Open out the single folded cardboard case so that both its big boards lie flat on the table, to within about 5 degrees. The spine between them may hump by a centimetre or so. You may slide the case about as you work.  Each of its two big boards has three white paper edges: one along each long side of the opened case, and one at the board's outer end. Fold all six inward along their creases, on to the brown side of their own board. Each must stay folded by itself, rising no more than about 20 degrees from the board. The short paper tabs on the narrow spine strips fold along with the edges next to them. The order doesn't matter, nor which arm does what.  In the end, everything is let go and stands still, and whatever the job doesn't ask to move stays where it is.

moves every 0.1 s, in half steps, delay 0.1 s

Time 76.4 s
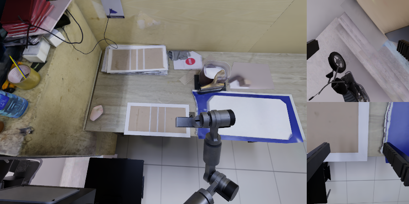C569 R543694292506599515600495495063e555662231 L290639297502595531571521432093e257625269

R499484480506500500500
R499494490
hold
hold
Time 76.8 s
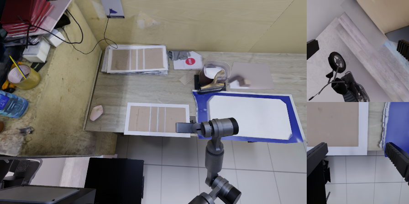C569 R542691287506598520600495495069e557663227 L290639297502595531571521432093e257625269

hold
hold
hold
hold
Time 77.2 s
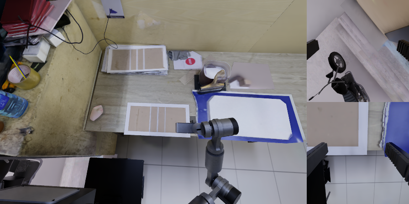C569 R542691287506598520600495495069e557663227 L290639297502595531571521432093e257625269

hold
hold
hold
hold
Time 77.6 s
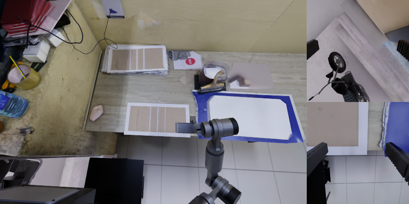C569 R542691287506598520600495495069e557663227 L290639297502595531571521432093e257625269

hold
hold
hold
hold
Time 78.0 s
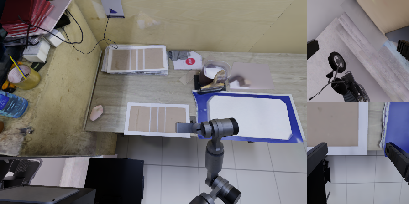C569 R542691287506598520600495495069e557663227 L290639297502595531571521432093e257625269

done
